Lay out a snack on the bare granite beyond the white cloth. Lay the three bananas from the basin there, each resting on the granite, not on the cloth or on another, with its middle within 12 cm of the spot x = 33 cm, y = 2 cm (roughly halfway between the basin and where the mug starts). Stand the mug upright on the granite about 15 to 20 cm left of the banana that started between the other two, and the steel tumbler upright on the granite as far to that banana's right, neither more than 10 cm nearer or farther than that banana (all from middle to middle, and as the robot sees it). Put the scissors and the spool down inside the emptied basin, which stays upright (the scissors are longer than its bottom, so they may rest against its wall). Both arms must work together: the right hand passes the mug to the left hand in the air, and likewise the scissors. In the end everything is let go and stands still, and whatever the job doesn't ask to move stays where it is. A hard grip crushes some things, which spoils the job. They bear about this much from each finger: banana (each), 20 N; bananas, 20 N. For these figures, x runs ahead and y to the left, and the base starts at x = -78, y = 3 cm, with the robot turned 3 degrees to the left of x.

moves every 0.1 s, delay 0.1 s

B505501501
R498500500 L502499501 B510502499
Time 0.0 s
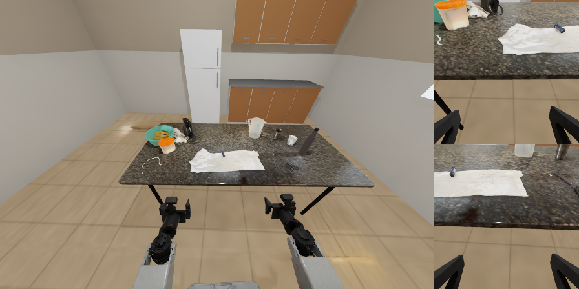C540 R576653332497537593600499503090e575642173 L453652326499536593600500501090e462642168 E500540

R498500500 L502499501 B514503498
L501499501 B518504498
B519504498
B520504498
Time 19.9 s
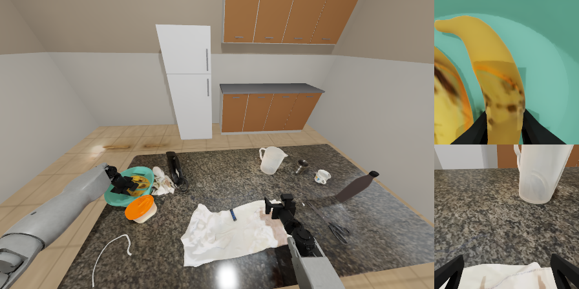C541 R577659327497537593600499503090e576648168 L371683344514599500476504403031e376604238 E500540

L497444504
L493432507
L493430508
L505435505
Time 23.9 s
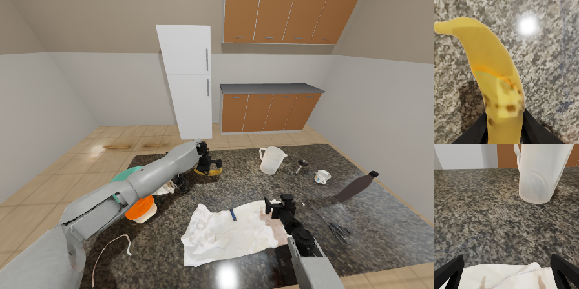C541 R577659327497537593600499503090e576648168 L488660366514599500482503402031e412606283 E500540

L532498522
L533499521501498499500
L534501519
L533502518
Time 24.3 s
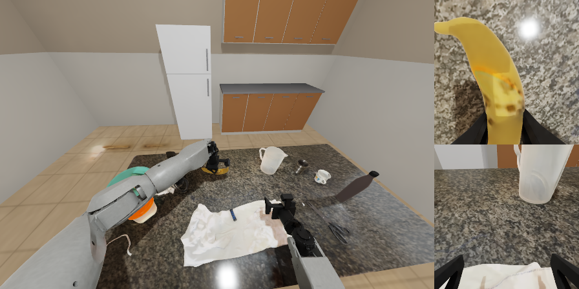C541 R577659327497537593600499503090e576648168 L500664373514599500484503401031e424607289 E500540

L533502519
L533502520
L533501520
L531506518501499499500
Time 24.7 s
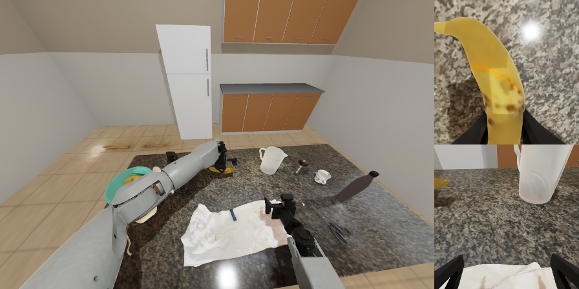C541 R577659327497537593600499503090e576648168 L512669379514599500485502401031e437608294 E500540

L528512516
L523514513
L515508508
L508507505
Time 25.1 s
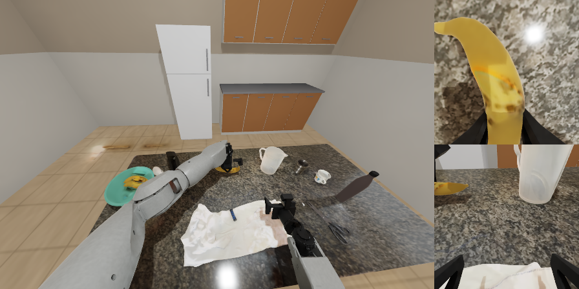C541 R577659327497537593600499503090e576648168 L522676384514599501486503401031e450609296 E500540

L504509505
L500511505
L500509503
L501506502500499500500
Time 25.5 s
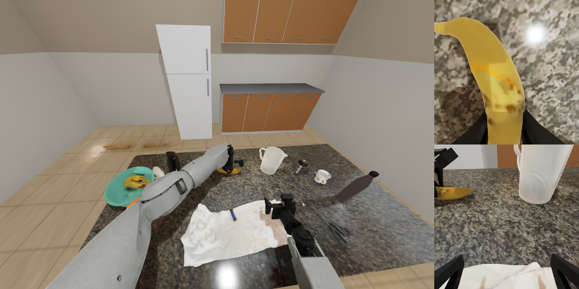C541 R577659327497537593600499503090e576648168 L524680385514599502486504401031e455609296 E500540

L501503504
L502502504
L502502504
L500502504
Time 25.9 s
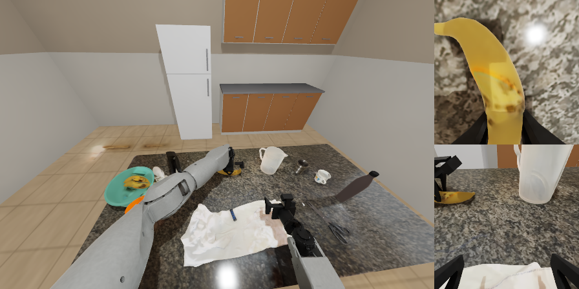C541 R577659327497537593600499503090e576648168 L525684385514599502486504401031e457611296 E500540

L499502504
L499501503
L498501503
L497500502
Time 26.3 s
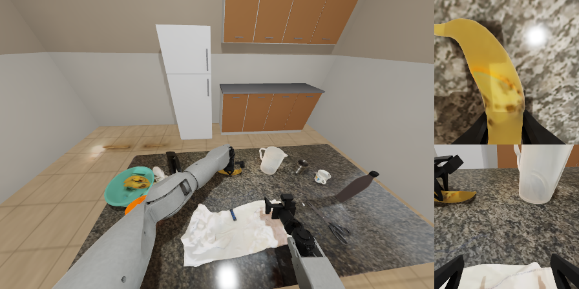C541 R577659327497537593600499503090e576648168 L526684386515599502486504401031e459611296 E500540

L497500502
L497500502
L497500502
L497500502
L497500502
L497500502500499500516
L497499502500499500516
L498498501500499500510
